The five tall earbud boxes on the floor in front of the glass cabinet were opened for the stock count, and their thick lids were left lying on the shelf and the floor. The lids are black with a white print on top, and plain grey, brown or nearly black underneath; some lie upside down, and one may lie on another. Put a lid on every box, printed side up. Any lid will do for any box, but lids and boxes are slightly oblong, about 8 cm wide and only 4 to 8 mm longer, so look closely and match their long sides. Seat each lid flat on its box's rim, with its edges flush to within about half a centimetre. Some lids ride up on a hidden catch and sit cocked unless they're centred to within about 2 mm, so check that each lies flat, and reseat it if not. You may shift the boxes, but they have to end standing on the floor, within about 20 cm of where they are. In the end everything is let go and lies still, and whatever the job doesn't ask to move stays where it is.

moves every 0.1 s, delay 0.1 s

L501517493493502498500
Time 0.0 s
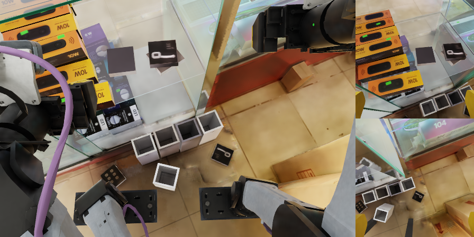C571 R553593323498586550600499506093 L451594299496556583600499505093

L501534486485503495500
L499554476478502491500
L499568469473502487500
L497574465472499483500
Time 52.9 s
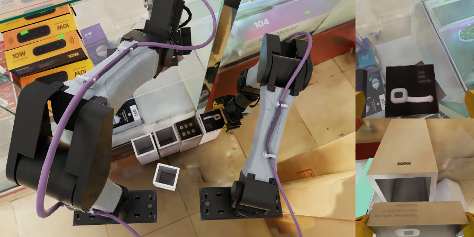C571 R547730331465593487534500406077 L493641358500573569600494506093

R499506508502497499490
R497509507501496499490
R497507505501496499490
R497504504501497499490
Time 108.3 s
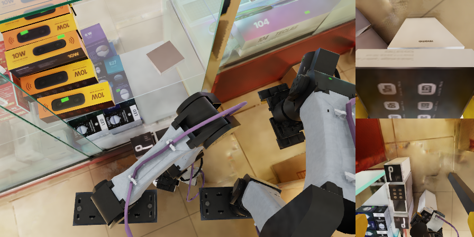C571 R566652303506599515532512406092 L498733279491600504477501403081

L482498495501499507490
L483498495500499506490
L484498494499499506490
L487499494499499505490
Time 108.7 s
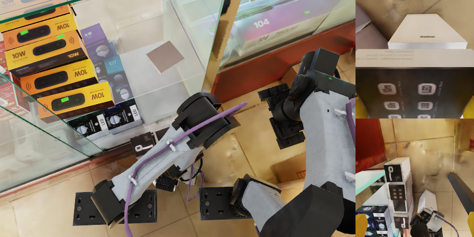C571 R566652303506599515532512406092 L497733279489599505477503403081

L491499495499499503490
L494499496
L496499497
hold
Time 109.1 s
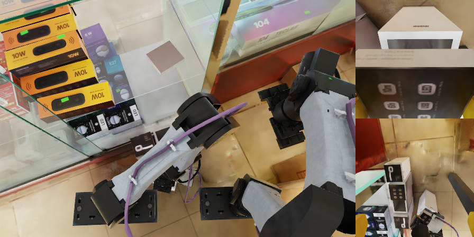C571 R566652303506599515532512406092 L494733278486599505478502402081

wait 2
L502504499500499500490
L503508498500498500490
L504511498
L508512500500499500490
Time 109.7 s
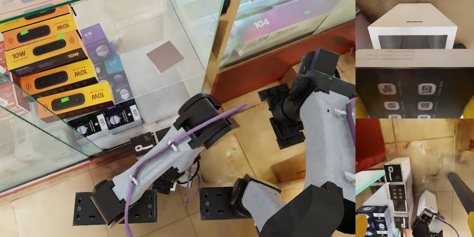C571 R566652303506599515532512406092 L493734276484599503479500402081

L511510503
L511508504
L508505503
L506505503
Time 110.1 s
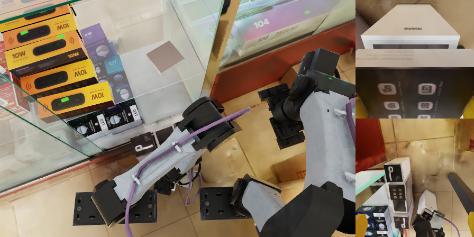C571 R566652303506599515532512406092 L494736276483599503479500402081

L506504503
L507504503
L507504503
L507504503
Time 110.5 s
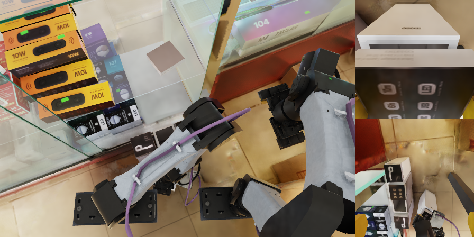C571 R566652303506599515532512406092 L493737276483598503480499402081

L507504504
L508504504
L508504504
L508504504
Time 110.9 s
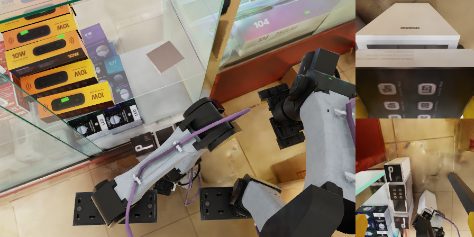C571 R566652303506599515532512406092 L493737276482598503480499402081

L508504504
L508504504
L507503503
L506502503
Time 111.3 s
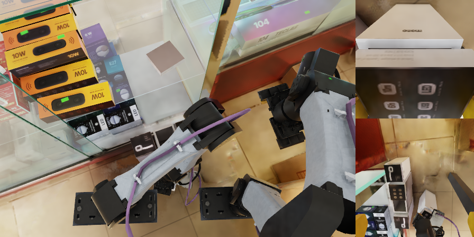C571 R566652303506599515532512406092 L494738276482598503480499402081

L506502503
L506502503
L506502503
L505502503
L505501503
L505501503
L505501503
L505501503
L504501503
L504501503
L504501502
L504501503
L504501503
L505501503
L505501502
L505501502
L505501502500500500490
L506502503
L505501502
